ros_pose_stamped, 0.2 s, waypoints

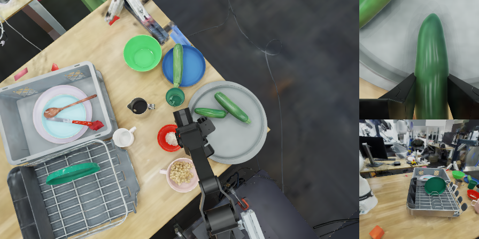R 334 -185 38, -2 -25 -97, -99 13 -1, 23. Camera 331 -94 1054, 9 -8 -99, -65 -76 0
pose: {position: {x: 0.3336, y: -0.1850, z: 0.0378}, orientation: {x: 0.656, y: -0.745, z: 0.085, w: 0.091}}
gripper: {position: 0.0233}

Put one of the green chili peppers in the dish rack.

pose: {position: {x: 0.3348, y: -0.1713, z: 0.0760}, orientation: {x: 0.669, y: -0.733, z: 0.087, w: 0.090}}
gripper: {position: 0.0190}
